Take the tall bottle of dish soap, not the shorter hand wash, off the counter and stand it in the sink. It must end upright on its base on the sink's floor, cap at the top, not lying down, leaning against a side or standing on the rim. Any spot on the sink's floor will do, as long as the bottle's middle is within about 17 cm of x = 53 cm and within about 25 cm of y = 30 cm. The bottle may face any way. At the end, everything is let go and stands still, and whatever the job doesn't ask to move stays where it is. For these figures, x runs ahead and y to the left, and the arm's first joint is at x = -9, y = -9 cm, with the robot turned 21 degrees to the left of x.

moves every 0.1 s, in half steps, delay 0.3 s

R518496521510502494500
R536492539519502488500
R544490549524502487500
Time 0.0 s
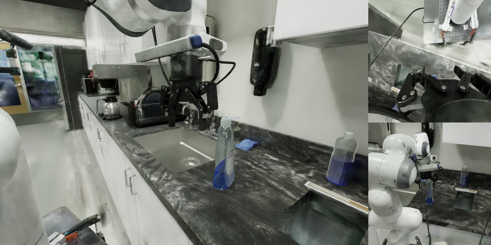C515 R500534347499598482421510561088e406445289

R540492546524504487500
R542492549524504487500
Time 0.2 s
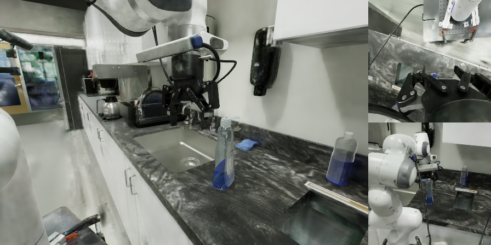C515 R503533350502599486422510562088e406445289

R540492548524502487500
R540492550524502487500
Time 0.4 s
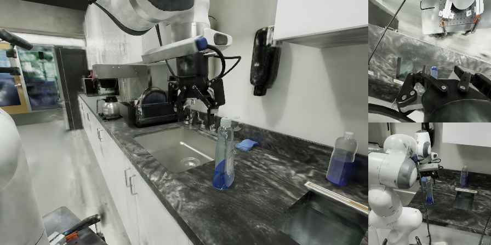C515 R507532355507600495423509564088e407445288

R542492549524502487500
R539494544521504489500
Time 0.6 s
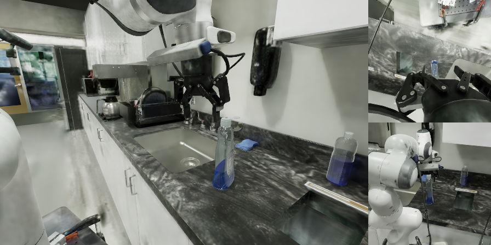C515 R512531360512599503425507566088e408445288

R532494538517502490500
R524496530514502491500
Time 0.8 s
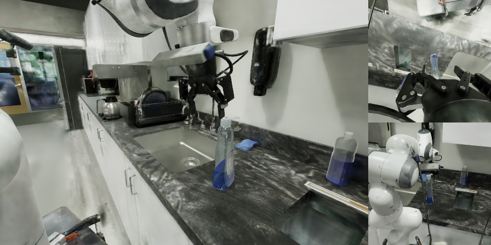C515 R516530365517598512426505567088e409445288

R512498517507500496500
R511498513507500497500
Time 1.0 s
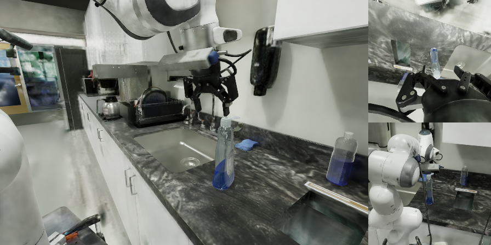C515 R520529369521596518427503568088e410445289

R512496517507500496500
R514496518507500496500
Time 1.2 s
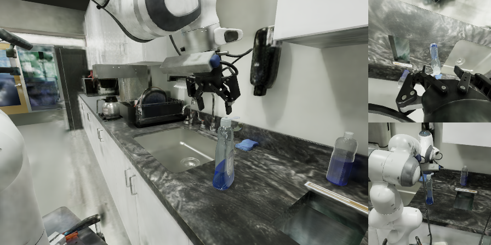C515 R522529372524594522427502569088e411445289

R511500513507500497500
R511498513507500497500
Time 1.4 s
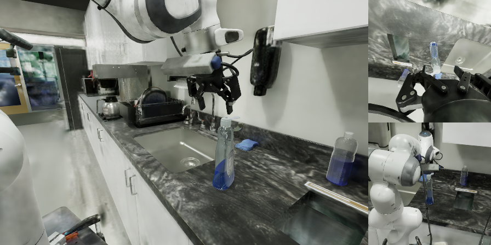C515 R523528373525594524427502569088e411444289

R511498513505500497500
R509498514505500497500
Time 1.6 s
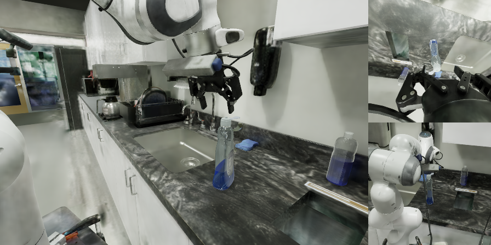C515 R525528375527593526428501569088e412444290

R507498512505502497500
R503498505
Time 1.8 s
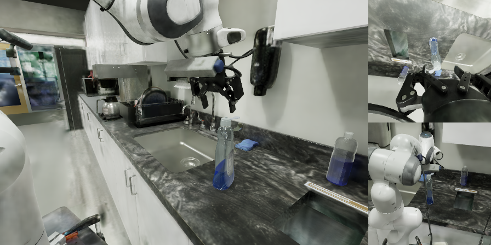C515 R526528376528592528428501569088e413444290

hold
hold
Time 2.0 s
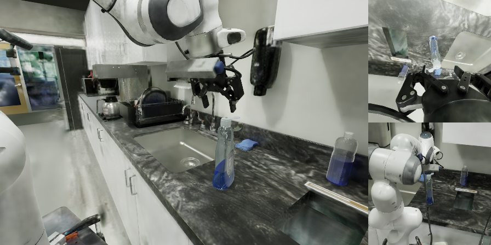C515 R527528377529591530428500569088e413444290

hold
hold
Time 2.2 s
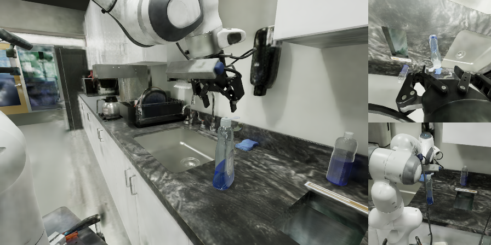C515 R527528377529591530428500570088e413444290

R510524509
R521550515
R528570521
R528564523
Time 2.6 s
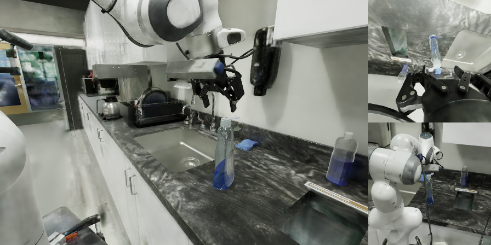C515 R527528377529591530428500570088e414444291

R522556522
R522558522
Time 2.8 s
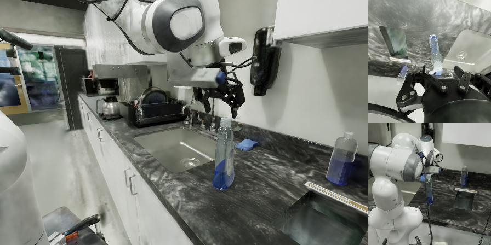C515 R529534379529591530429500570088e417443294

R519546517500498500484
R514530511500498500484
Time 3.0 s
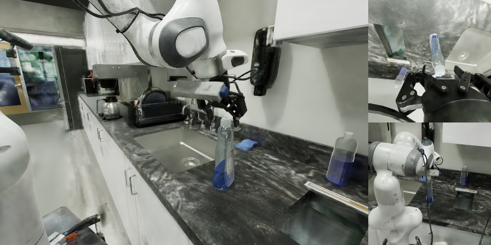C515 R531541381530591530429500570088e422442299

R507508504502500500460
R504504501502500500460
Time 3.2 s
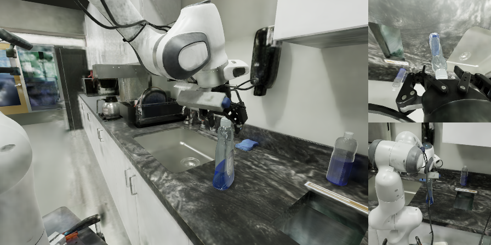C515 R533547383529591530428500570087e426442303

R502504500500500500460
R502504500500500500460
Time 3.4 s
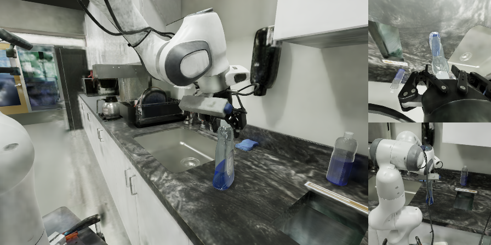C515 R534549384529591530428500570074e428442306

R502502500500500500460
R502502500500500500460
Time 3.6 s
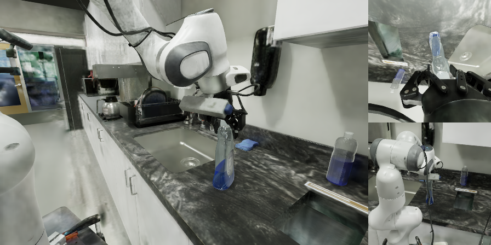C515 R534549384529591531428500570060e428442306

R500504500500500500460
R500502500500500500460
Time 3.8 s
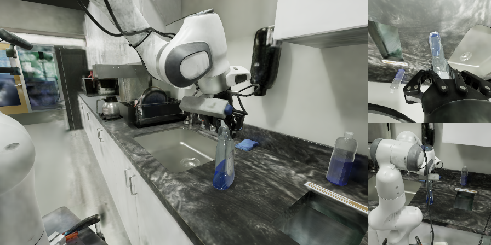C515 R535549384529591531428500570043e428442306

R500488500500500500460
R500472500
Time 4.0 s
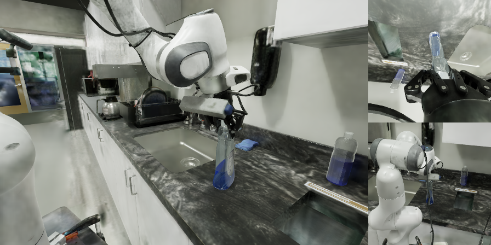C515 R535549384529591531428500570041e428442306

R497444503
R496422509
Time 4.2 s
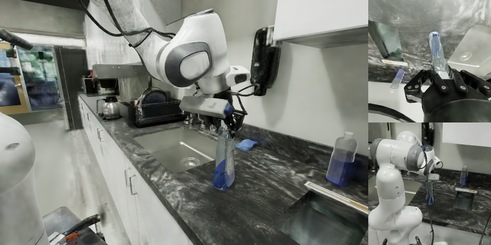C515 R535549384529591531428500570041e428442306

R494446507
R500482502
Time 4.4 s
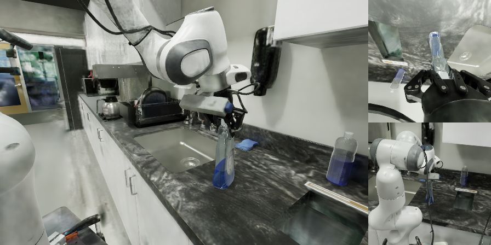C515 R534547384529591531428500570041e427442305

hold
R504494501
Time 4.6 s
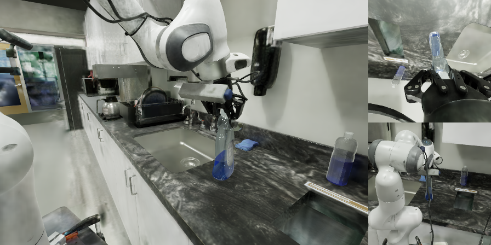C515 R534539385529591531428499569041e425442302

R502488500
R500490500
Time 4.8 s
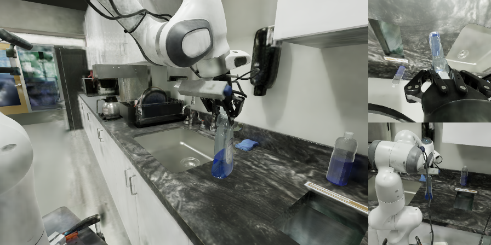C515 R533539385529591530428499570041e424442302

R500494500
hold
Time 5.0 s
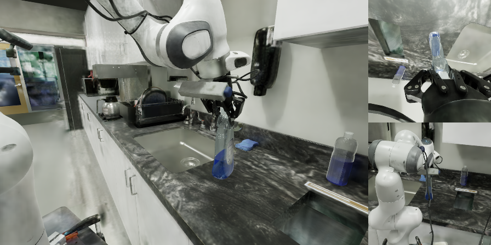C515 R534539386529591531428499570041e425442302

hold
hold
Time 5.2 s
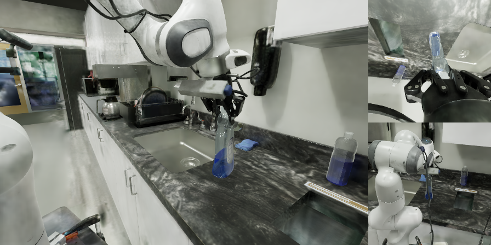C515 R534539385529591531428500570041e424442302

hold
hold
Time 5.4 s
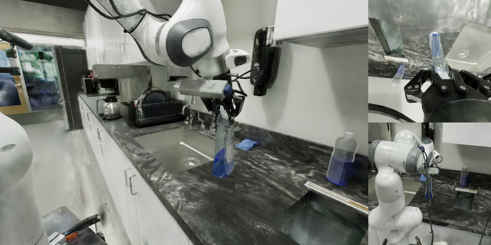C515 R534538386529591531428500570041e424442302

hold
R493500519
R487500538500498500490
R482500561
R484500566500498500490
R484498568
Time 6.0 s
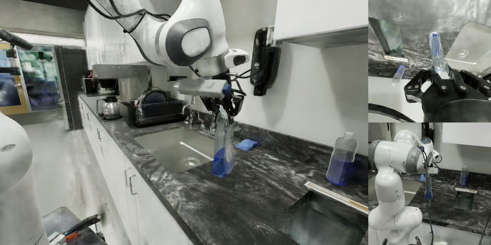C515 R533538388529591531428500569041e424442302

R482498568500498500490
R480500567
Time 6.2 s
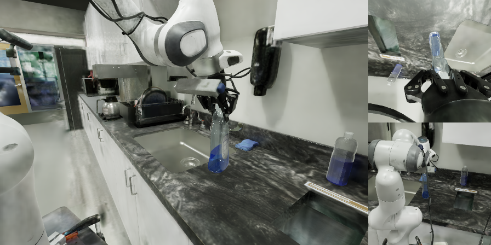C515 R531538394529591531427500569041e425442305

R482500568500498500490
R482500568500496500490
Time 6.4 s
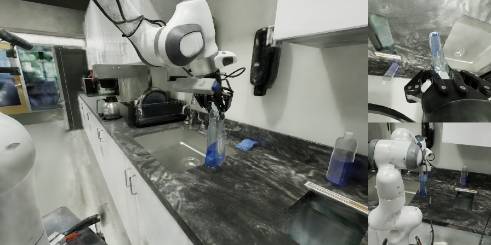C515 R529538401529591531427500568041e427442308

R482498568
R480500567
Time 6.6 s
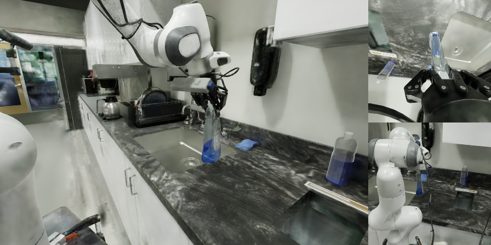C515 R526538408528591531426500568041e428442311

R482502568500498500490
R483508566
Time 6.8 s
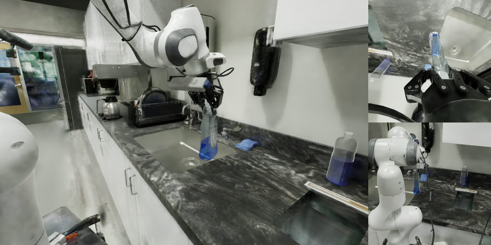C515 R524537415528591532425500566041e429442314

R483512566500498500490
R483522564498496500490
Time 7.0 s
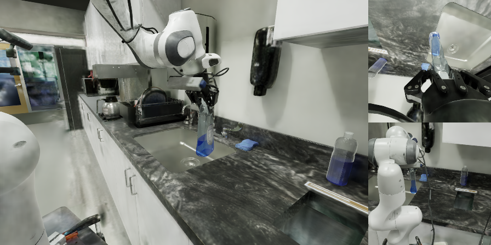C515 R522537422528591532425500566041e430443318

R485528562
R487542555
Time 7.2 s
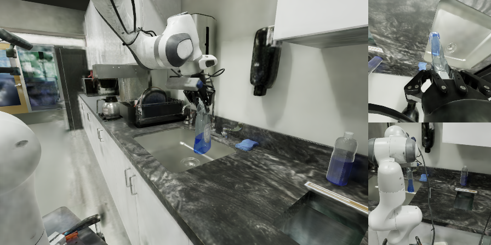C515 R520538429527591532424500565041e432443322

R488548551502498500490
R491556539
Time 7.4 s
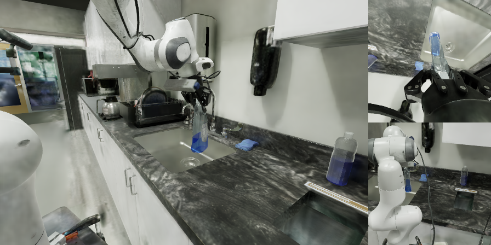C515 R518541436527591532423500564041e433444326

R495560532502496500490
R495566521
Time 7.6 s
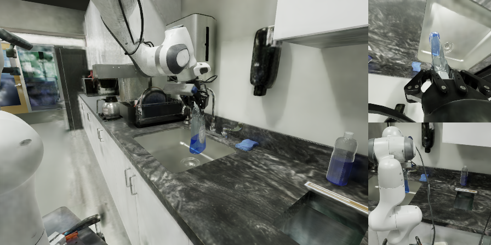C515 R516545441527591532423500564041e435446331

R496568516
R500570508
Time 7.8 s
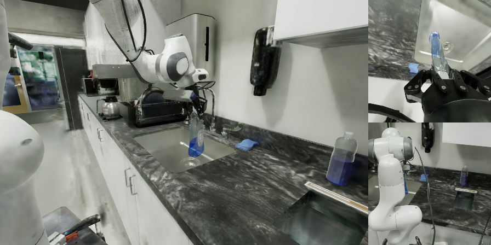C515 R515551445526591532423500563041e437448336

R501568506
R500540502
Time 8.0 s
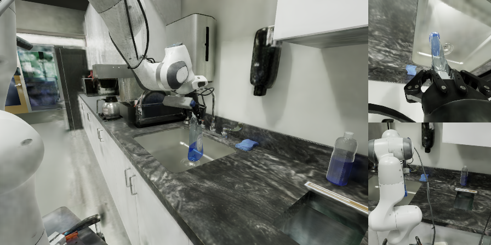C515 R514558447526591533422500562041e439450340

R500534502
R500534500
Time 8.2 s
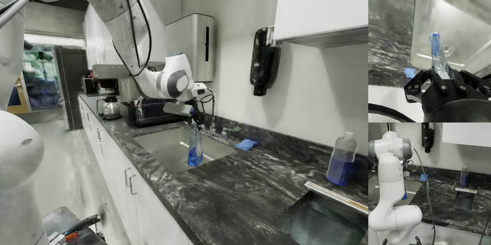C515 R514566447526591533422500562041e441452343

R500546500
R501530502
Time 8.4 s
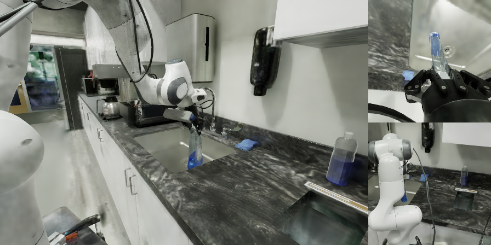C515 R514570448526591533422500562041e442453346

R502516500
R500516500
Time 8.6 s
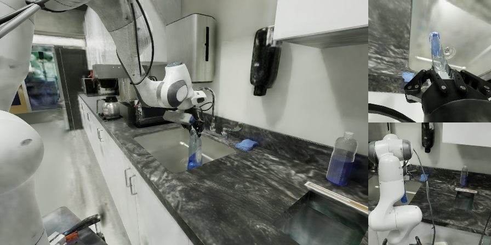C515 R514574448526591533422500563041e443454347

R500524498
R502522500
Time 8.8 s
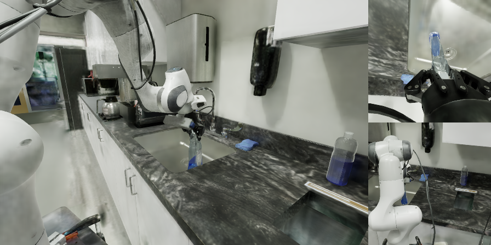C515 R514577448526591533422500563041e444456349

R502514500
R500514500
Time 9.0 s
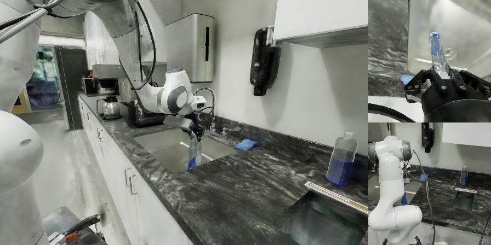C515 R514579448526591533422500563041e444456350

R500516500
R502518500
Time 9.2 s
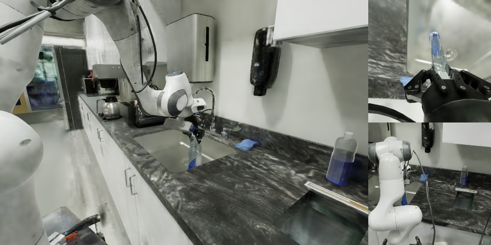C515 R514580448526591533422500563041e445457351

R502510500
hold
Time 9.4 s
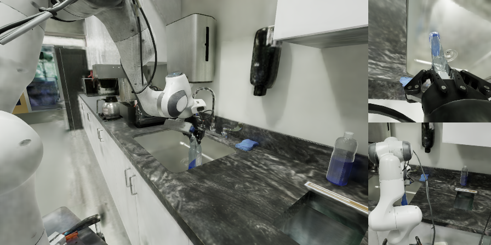C515 R514582448526591533422500563041e445458351

hold
hold
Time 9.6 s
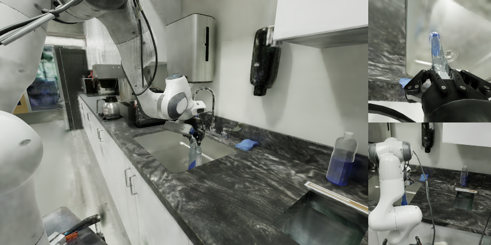C515 R514583448526591533422500563041e446458352

hold
R500506500
